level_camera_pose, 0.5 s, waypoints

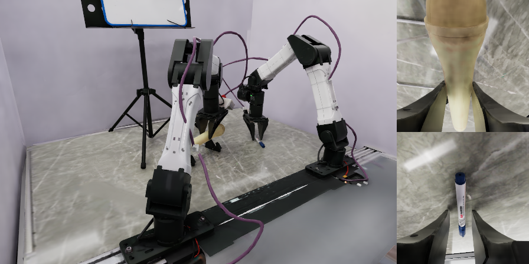R 256 416 1008, 1 100 -2, 99 -1 13, 29. L 36 348 867, 9 98 18, 80 4 -60, 34. Camera 431, 0 37 93, 100 -1 0
R564604502501600498599499513029 L509587467509598518580504440034

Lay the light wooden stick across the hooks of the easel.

R564604502501600498599499513028 L509591467509598518580504440000
